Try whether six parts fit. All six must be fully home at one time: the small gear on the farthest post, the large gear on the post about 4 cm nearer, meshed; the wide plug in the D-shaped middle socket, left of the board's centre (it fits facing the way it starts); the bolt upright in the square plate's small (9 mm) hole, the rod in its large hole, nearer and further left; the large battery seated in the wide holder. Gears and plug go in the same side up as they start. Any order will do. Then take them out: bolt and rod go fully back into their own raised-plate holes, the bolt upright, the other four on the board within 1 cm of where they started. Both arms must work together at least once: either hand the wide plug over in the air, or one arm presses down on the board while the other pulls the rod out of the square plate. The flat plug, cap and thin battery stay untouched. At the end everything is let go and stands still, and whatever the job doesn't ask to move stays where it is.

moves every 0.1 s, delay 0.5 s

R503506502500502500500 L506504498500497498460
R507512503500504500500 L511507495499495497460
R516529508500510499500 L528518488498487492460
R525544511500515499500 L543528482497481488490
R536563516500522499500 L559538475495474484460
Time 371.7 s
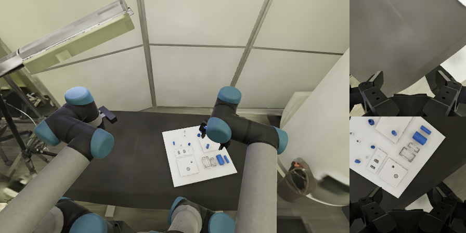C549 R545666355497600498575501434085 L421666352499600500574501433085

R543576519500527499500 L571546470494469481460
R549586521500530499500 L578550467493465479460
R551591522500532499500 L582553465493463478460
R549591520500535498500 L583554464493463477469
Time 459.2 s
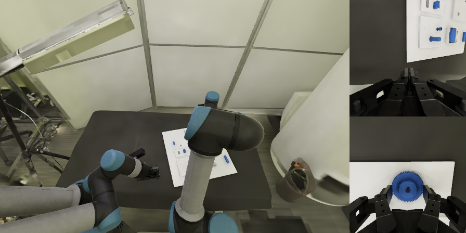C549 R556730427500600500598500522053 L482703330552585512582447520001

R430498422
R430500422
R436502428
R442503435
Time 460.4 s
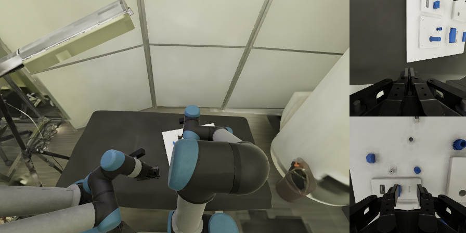C549 R522724388500600500598500522032 L482703330552585512582447520001

R498509498
R498506498
R499504498
R499503498
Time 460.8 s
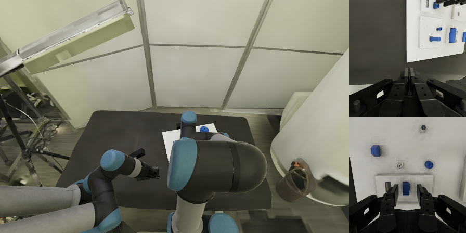C549 R520730385500600500598500522032 L482703330552585512582447520001

R499503498
R499502499
hold
hold
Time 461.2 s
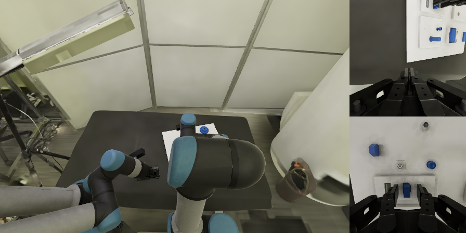C549 R519731385500600500598500522032 L482703330552585512582447520001

hold
hold
hold
R500499500500500500467
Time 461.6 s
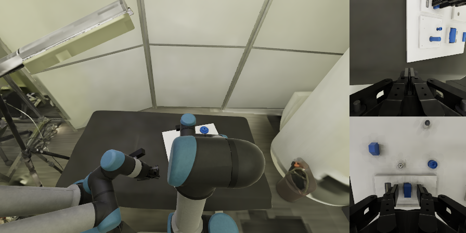C549 R519732384500600500598500522032 L482703330552585512582447520001

R500499500500500500467
R500499500500500500467
hold
R500499501500500500480
R500499501501500500489
R500499501501500500489
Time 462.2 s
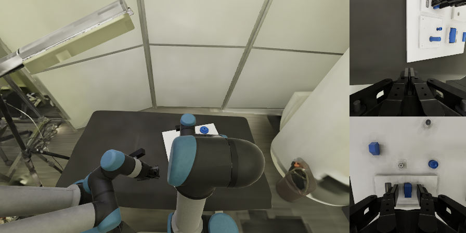C549 R519732384500600500598500522032 L482703330552585512582447520001

R500499501501500500489
hold
hold
hold
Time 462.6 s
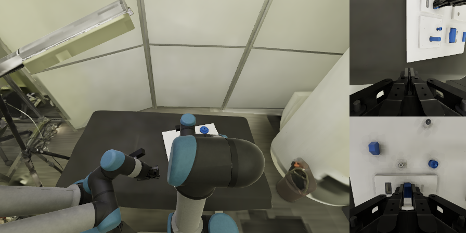C549 R519732384500600500598500522011 L482703330552585512582447520001

hold
R500496501
R500493502
R500490502
R500487502
R505482506
R511477509
R531479522
R550483534500499500490
R568488546
R582493554500498500490
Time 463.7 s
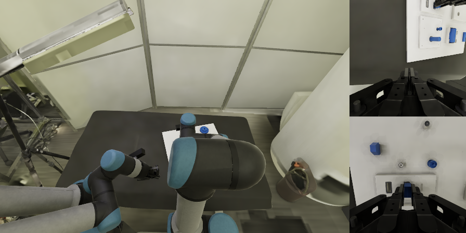C549 R519730384500600500598500522011 L482703330552585512582447520001

R590496559
R595498561500498500490
R596499561
R595500561500498500490
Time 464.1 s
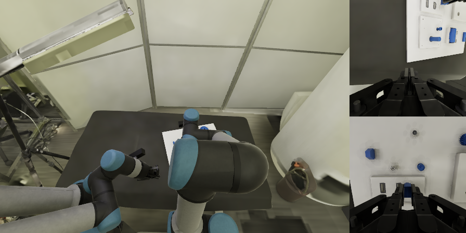C549 R527726390500600500597500522011 L482703330552585512582447520001

R587503555
R579506549500498500490
R561515538
R546523528
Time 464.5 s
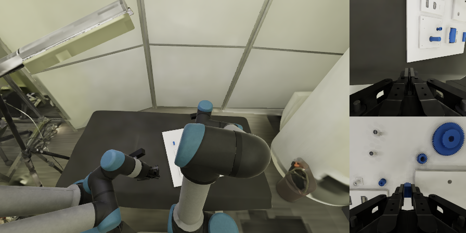C549 R547724405500600500597500524011 L482703330552585512582447520001

R530524518
R518523510
R511517506
R506511503
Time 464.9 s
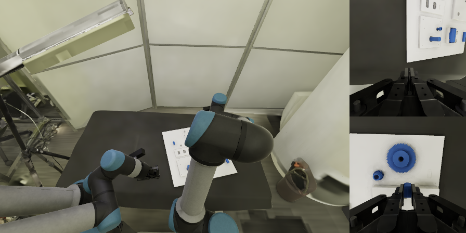C549 R567725418500600500597500525011 L482703330552585512582447520001

R504506502
R503504501
R503502501
R503502500
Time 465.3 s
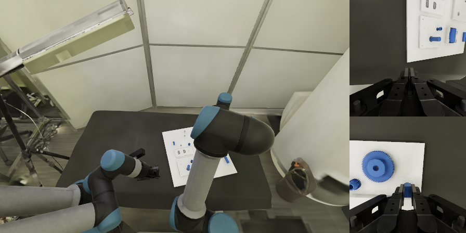C549 R573730422500600500597500526011 L482703330552585512582447520001

R502501500
hold
hold
hold
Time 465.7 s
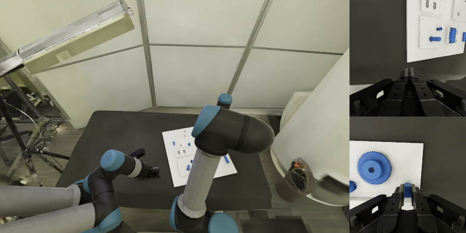C549 R574731423500600500597500526011 L482703330552585512582447520001

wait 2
R500500500500500500521
R500500500500500500521
R500500500500500500521
R500500500500500500521
R500500500500500500513
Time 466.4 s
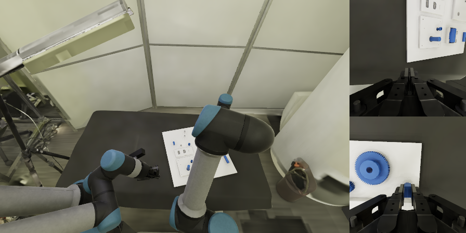C549 R574732423500600500597500526011 L482703330552585512582447520001

hold
hold
hold
hold
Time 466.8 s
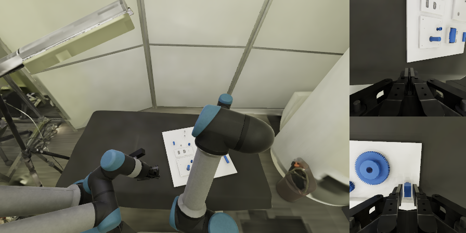C549 R574732423500600500597500526032 L482703330552585512582447520001

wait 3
R500493500
R499487500
R492474491
R485462483
R469466464
R455474447
R443484432500501500500
R435491423
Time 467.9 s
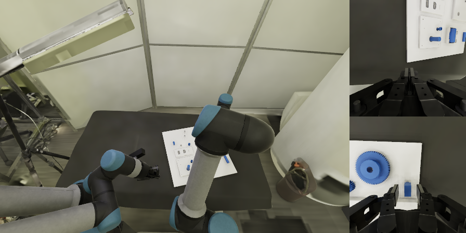C549 R574730422500600500597500526032 L482703330552585512582447520001

R431495418500502500500
R429497416
R429499416
R430499416500502500500
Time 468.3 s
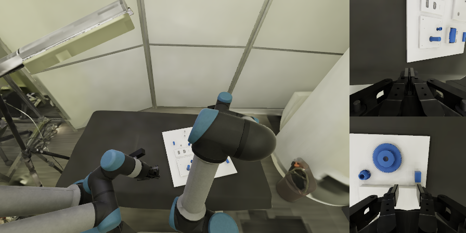C549 R567723413500600500597500526032 L482703330552585512582447520001

R436500423
R442501430
R452505442
R460509452500501499500
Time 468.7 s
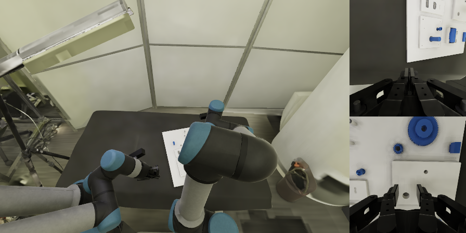C549 R551722394500600500597500524032 L482703330552585512582447520001

R471517465
R479525474
R487526484
R493525490
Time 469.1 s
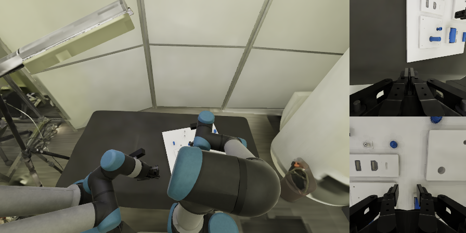C549 R537722375500600500597500523032 L482703330552585512582447520001

R496518494
R498512496
R498507498
R499504498
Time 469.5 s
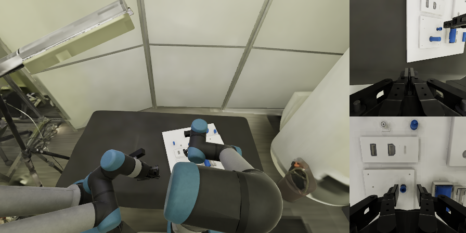C549 R530726367501600500597499522032 L482703330552585512582447520001

R499502499
R499501499
hold
hold
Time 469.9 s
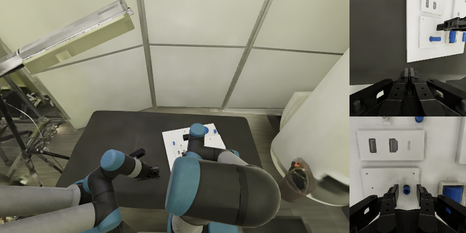C549 R530730366501600500598499522032 L482703330552585512582447520001

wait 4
R500500500500500501468
R500500500500500501468
R500500500500500501468
hold
R501500500501500500481
